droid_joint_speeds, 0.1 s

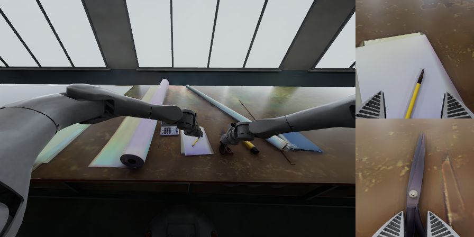R joints 56 -57 -149 -109 132 6 -39, 589 -331 19, 52 -11 -85, -21 -98 0, 29. L joints -37 25 109 -103 -131 6 52, 585 -100 104, 53 -28 -80, -31 -94 12, 82. Base. Camera 54 27 639, 81 0 -59, 0 -100 0

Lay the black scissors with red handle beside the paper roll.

[0.00, 0.00, 0.00, 0.00, 0.00, 0.00, 0.00, 1.00, 0.41, -0.30, -0.19, -0.10, 0.06, -0.33, 0.27, 0.31, 0.000, 0.000, 0.00]
